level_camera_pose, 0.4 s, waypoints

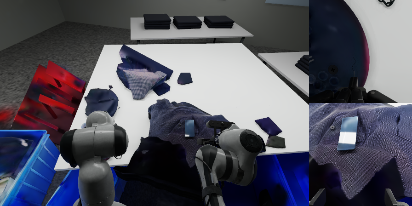R 306 701 382, 1 89 46, 100 3 -8, 89. L -310 1049 563, -1 100 -2, 75 2 66, 0. Camera 1096, 2 72 69, 100 -2 0
R576675346501589546600503492089 L423762391499600498575502566000

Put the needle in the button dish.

R576675346501589546600503492090 L419765387500600500576500565000
